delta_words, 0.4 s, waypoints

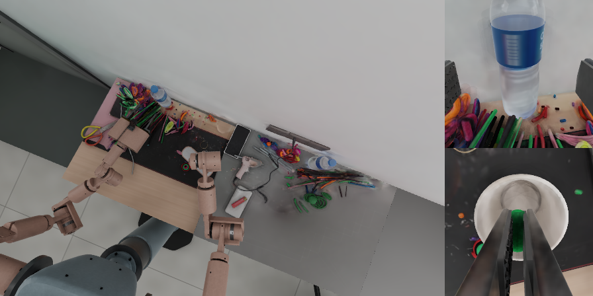R -105 1174 15, -1 100 0, 73 1 -68, 6. L -350 1116 246, 50 24 83, 86 1 -52, 81. Camera 1249, 0 100 7, 100 0 0

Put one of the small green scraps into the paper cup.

R left 1 down 40 near 1 tipaway 0 close 1 L right 2 up 2 tipaway 0 open 1
